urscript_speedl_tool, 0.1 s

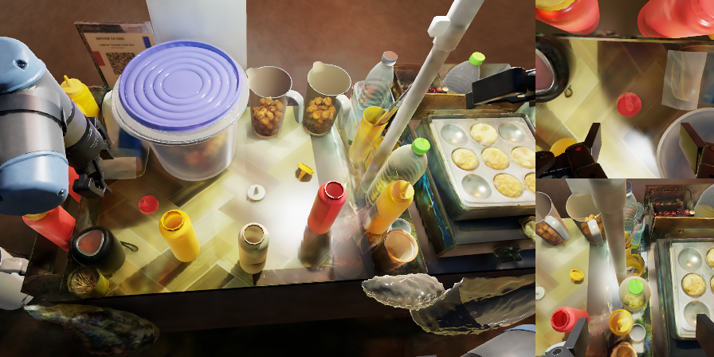R 336 333 327, -5 87 49, 100 0 9, 88. L -288 582 340, -1 99 13, -12 -13 98, 68. Camera 766, 4 86 50, 100 -5 0

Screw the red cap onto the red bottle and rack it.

speedl(in_tool([0.000, 0.000, 0.000, 0.00, 0.00, 0.00]), a=5) # right
rq_move(0) # right
speedl(in_tool([-0.083, 0.009, 0.246, 0.26, 0.11, -1.41]), a=5) # left
rq_move(81) # left
